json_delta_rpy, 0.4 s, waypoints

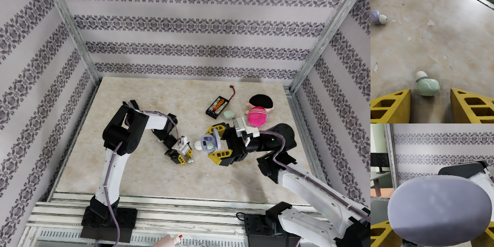R 152 -43 344, -17 98 11, 99 17 1, 58. L 256 24 12, -47 -69 -54, -83 56 1, 34. Camera -122 17 837, 57 2 -82, 5 -100 1

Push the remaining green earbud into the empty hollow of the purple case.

{"right": {"position": {"x": 0.0, "y": 0.0, "z": -0.3}, "grip": 0.55}, "left": {"position": {"x": 0.5, "y": -5.7, "z": -0.9}, "rotation": {"roll": 0.7, "pitch": 0.0, "yaw": 0.0}, "grip": 0.36}}
